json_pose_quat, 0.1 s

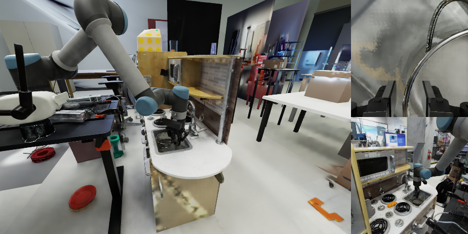R 646 -189 -14, -7 6 -100, -74 66 9, 24. Camera 481 -802 405, 24 89 -39, 97 -26 0
{"arm": {"position": [0.646, -0.189, -0.014], "rotation": [0.019, 0.407, -0.912, -0.042], "gripper": 0.024}}

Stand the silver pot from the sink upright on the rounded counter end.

{"arm": {"position": [0.646, -0.188, -0.021], "rotation": [0.018, 0.406, -0.913, -0.041], "gripper": 0.022}}
